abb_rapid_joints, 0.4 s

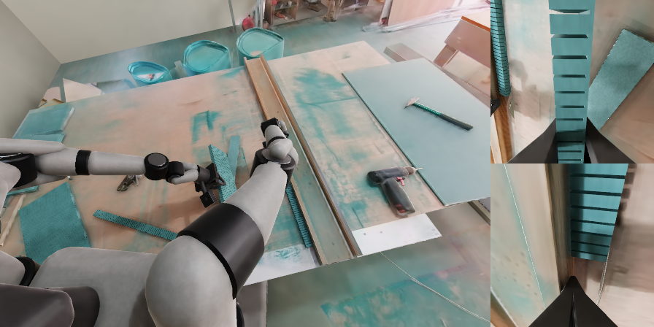R joints -56 15 -62 -34 -124 -49 1, 560 -268 15, 28 -16 -95, -27 93 -24, 0. L joints -70 39 -95 -111 -24 1 -28, 338 -52 104, 13 -51 -85, -34 78 -52, 16. Camera 41 -221 733, 53 12 -84, 8 -99 -9
T_ROB_R: MoveAbsJ [-56.4,14.8,-61.7,-33.7,-124.0,-48.6,0.9], vmax, fine, tool0;
T_ROB_R: g_MoveTo 0.0;
T_ROB_L: MoveAbsJ [-70.4,39.1,-95.1,-111.2,-23.8,1.1,-28.4], vmax, fine, tool0;
T_ROB_L: g_MoveTo 15.9;

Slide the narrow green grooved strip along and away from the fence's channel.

T_ROB_R: MoveAbsJ [-56.7,15.0,-65.3,-33.3,-120.2,-46.9,0.9], vmax, fine, tool0;
T_ROB_L: MoveAbsJ [-72.8,41.9,-94.8,-111.5,-22.0,-1.8,-30.6], vmax, fine, tool0;
T_ROB_L: g_MoveTo 1.7;
